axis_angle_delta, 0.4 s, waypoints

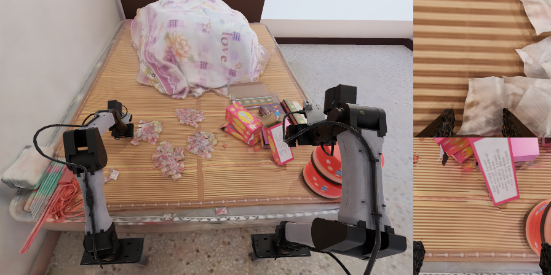R 273 -354 310, 47 -1 -88, 1 -100 2, 94. L 540 373 15, 34 1 -94, 2 -100 0, 39. Camera -102 -9 801, 62 -4 -78, -3 -100 2

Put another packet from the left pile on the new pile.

right position: 0.0 0.0 0.0; rotation: 0.66 -0.51 0.55 0.1
left position: -0.2 0.0 -0.5; rotation: -0.28 0.96 0.07 1.0; gripper: 3.2
